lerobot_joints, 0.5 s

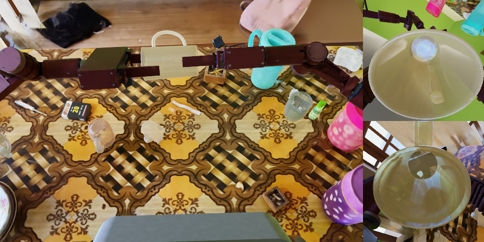R joints -24 49 25 -99 144 41 -19, 481 -22 365, 0 100 -6, 65 -4 -76, 92. L joints 25 55 -33 -95 -143 41 -144, 481 56 360, 0 -100 5, 87 -3 -49, 78. Camera 23 8 898, 49 -2 -87, -3 -100 0
{"right_j1.pos": -24.1, "right_j2.pos": 49.2, "right_j3.pos": 25.0, "right_j4.pos": -98.5, "right_j5.pos": 144.5, "right_j6.pos": 40.5, "right_j7.pos": -19.0, "right_grip.pos": 100, "left_j1.pos": 25.0, "left_j2.pos": 54.5, "left_j3.pos": -32.6, "left_j4.pos": -95.4, "left_j5.pos": -143.2, "left_j6.pos": 41.3, "left_j7.pos": -144.2, "left_grip.pos": 85}

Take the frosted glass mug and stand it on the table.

{"right_j1.pos": -22.7, "right_j2.pos": 47.4, "right_j3.pos": 25.9, "right_j4.pos": -98.7, "right_j5.pos": 145.6, "right_j6.pos": 42.3, "right_j7.pos": -17.9, "right_grip.pos": 100, "left_j1.pos": 23.7, "left_j2.pos": 52.9, "left_j3.pos": -33.5, "left_j4.pos": -95.5, "left_j5.pos": -144.1, "left_j6.pos": 42.8, "left_j7.pos": -145.5, "left_grip.pos": 78}
